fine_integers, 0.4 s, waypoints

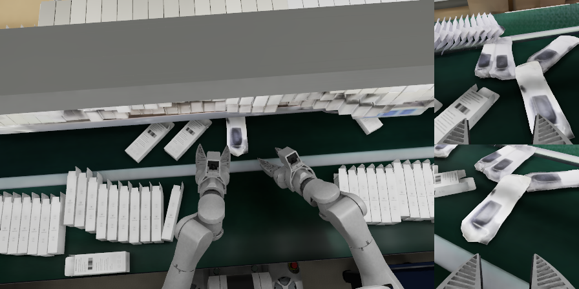R 478 -130 76, 63 31 -71, 45 -89 1, 60. L 510 56 104, 80 -6 -59, -11 -99 -5, 79. Camera 77 57 1313, 35 -1 -94, -7 -100 -2
47769,-13023,7582,-26887,-6385,-11039,5995,50957,5587,10395,27918,-1872,14102,7859

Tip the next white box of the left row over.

50019,-10461,7389,-27486,-4806,-11342,6190,46399,9960,11721,27940,-2015,13971,7970
